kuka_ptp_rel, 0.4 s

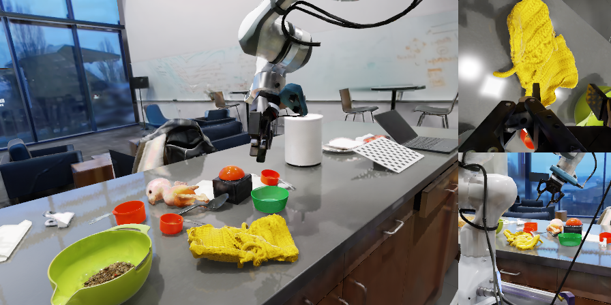R joints 12 5 -26 -114 28 96 -48, 489 0 210, -22 49 -84, -35 76 54, 55. Camera 25 483 404, 74 -62 -26, -65 -75 -6

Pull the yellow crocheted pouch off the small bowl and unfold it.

GRIP(54.4)
